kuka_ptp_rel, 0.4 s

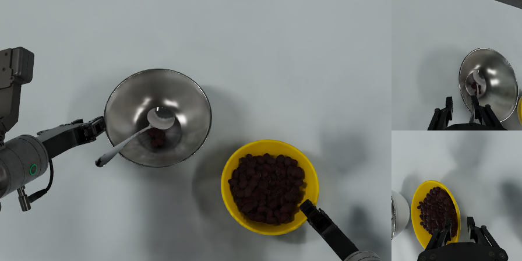R joints 3 63 -62 -115 114 -24 -23, 341 -194 46, 68 24 -69, -42 -64 -64, 26. L joints -2 24 13 -104 -71 50 28, 466 138 99, 60 -38 -71, -6 -90 43, 31. Camera 122 -16 895, 39 0 -92, -1 -100 0

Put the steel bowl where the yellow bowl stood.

R: PTP_REL {A1 -2.22, A2 4.30, A3 0.06, A4 -4.78, A5 0.24, A6 -2.41, A7 0.43}
R: GRIP(31.2)
L: PTP_REL {A1 -0.72, A2 2.11, A3 1.92, A4 0.26, A5 -2.53, A6 -2.06, A7 0.87}
L: GRIP(31.5)
